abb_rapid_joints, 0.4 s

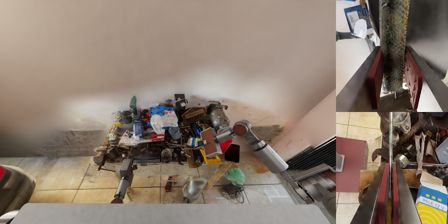R joints 135 -61 -128 -88 73 82 -60, 451 -177 197, 12 58 -81, 98 5 18, 2. L joints -69 -79 140 -89 90 52 -12, 435 268 69, 94 4 -35, -35 -1 -94, 17. Torso joints 364. Base. Camera 61 0 881, 73 1 -68, 1 -100 -1
T_ROB_R: MoveAbsJ [134.5,-60.9,-128.0,-88.4,72.6,82.0,-59.9], vmax, fine, tool0;
T_ROB_R: g_MoveTo 2.4;
T_ROB_L: MoveAbsJ [-69.2,-79.4,139.5,-89.4,90.3,52.1,-11.8], vmax, fine, tool0;
T_ROB_L: g_MoveTo 17.2;
Set_torso [363.9];
Set_base [0.0,0.0,0.0];

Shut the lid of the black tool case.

T_ROB_R: g_MoveTo 0.0;
T_ROB_L: MoveAbsJ [-69.2,-80.3,139.4,-100.9,70.2,53.9,10.3], vmax, fine, tool0;
T_ROB_L: g_MoveTo 3.2;
